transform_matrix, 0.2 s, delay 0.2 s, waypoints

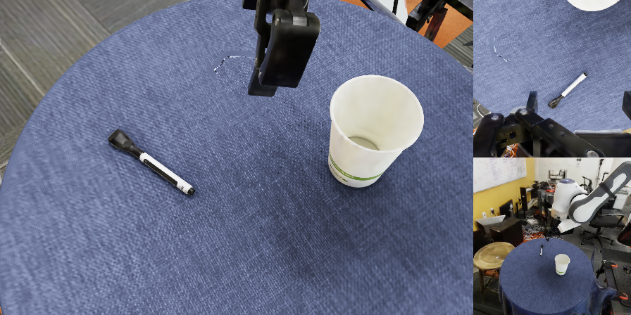R 557 -89 183, 15 -11 -98, 64 77 1, 88. Camera 764 115 540, -31 -34 -89, -74 67 0
matrix: -0.754 0.639 0.153 0.557 0.629 0.769 -0.114 -0.089 -0.191 0.011 -0.982 0.183; gripper: 0.088

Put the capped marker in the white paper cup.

matrix: -0.554 0.823 0.122 0.614 0.801 0.567 -0.191 -0.101 -0.227 -0.008 -0.974 0.138
